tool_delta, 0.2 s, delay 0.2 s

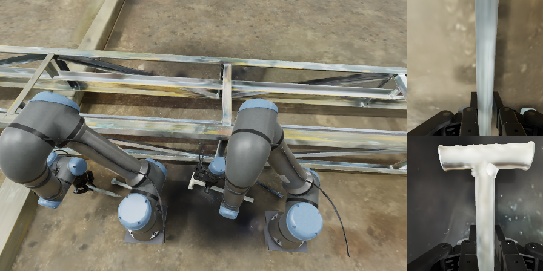R 30 1157 420, -14 99 6, 31 -2 95, 22. L -603 1153 403, 23 97 -8, 28 2 96, 19. Camera 1214, 0 84 54, 100 -1 0

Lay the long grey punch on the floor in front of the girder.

R494501531501498502478 L512497533499499501482
